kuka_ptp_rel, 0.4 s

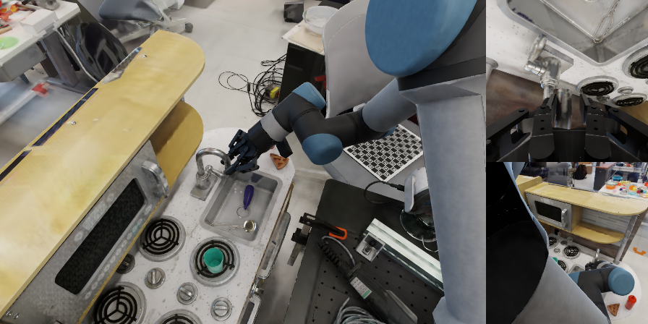R joints -227 -44 111 -159 -43 93, 617 -202 140, 55 48 -68, -65 76 0, 30. Camera 367 231 803, 26 -55 -79, -90 -43 0

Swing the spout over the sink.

PTP_REL {A1 2.46, A2 0.41, A3 3.84, A4 -11.97, A5 -1.90, A6 11.45}
GRIP(30.1)
